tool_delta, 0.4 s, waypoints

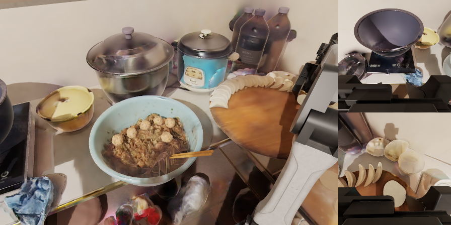R 476 438 544, 38 78 50, 80 0 -60, 69. L -494 381 183, -30 69 66, 91 1 41, 73. Camera 596, 0 67 74, 100 0 0

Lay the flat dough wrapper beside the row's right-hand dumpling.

R499500508501500499498 L500500500500500500500
